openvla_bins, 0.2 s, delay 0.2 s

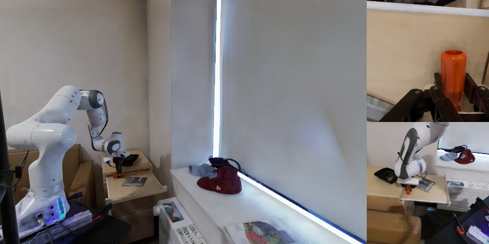R -503 416 1401, -5 98 21, -47 -20 86, 31. Camera 579, 1 -99 -13

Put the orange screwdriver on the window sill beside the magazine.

135 98 114 118 128 124 0
